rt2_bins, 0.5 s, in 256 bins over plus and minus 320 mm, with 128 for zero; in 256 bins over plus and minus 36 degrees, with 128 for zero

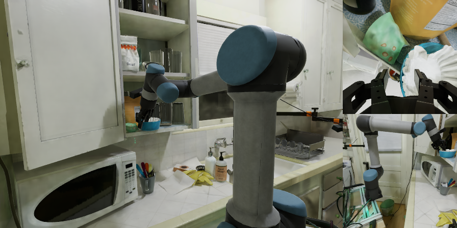R 566 -227 404, 43 -29 -86, -13 -96 26, 42. Camera 93 556 526, 38 -92 -9, -93 -37 -3

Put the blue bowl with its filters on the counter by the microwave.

0 128 128 129 127 127 128 254
